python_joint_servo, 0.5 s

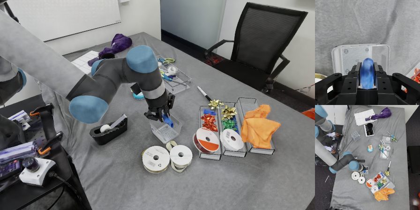R joints -227 -61 105 -144 -78 -138, 564 -328 99, 26 2 -97, 97 4 26, 18. Camera 286 -715 599, 40 62 -68, 82 -57 -4
arm.servo_j([-3.954, -1.063, 1.836, -2.514, -1.370, -2.410])
arm.gripper.move(0.018)

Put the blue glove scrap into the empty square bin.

arm.servo_j([-3.938, -0.984, 1.836, -2.594, -1.375, -2.397])
arm.gripper.move(0.000)
